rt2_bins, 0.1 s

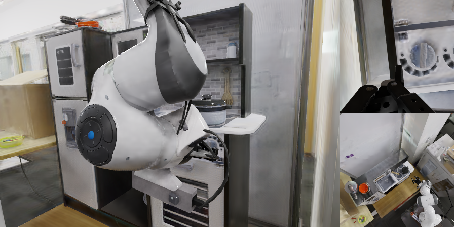R 580 -241 -34, 94 6 -34, -2 99 11, 61. Camera 114 -472 145, 81 56 -16, 56 -83 -4

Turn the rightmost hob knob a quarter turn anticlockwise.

0 128 128 128 128 128 128 84
